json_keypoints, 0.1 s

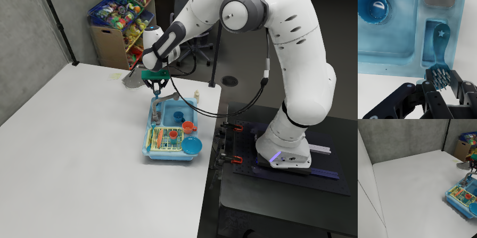R 601 -235 178, 1 4 -100, 97 26 2, 30. Camera 300 543 908, 14 -63 -76, -98 -22 0
{"arm": {"points": [600.2, -239.5, 297.8, 577.2, -241.4, 177.4, 625.3, -228.7, 178.3]}}

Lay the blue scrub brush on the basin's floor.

{"arm": {"points": [600.5, -242.1, 297.4, 589.2, -241.5, 177.5, 608.5, -236.3, 177.4]}}
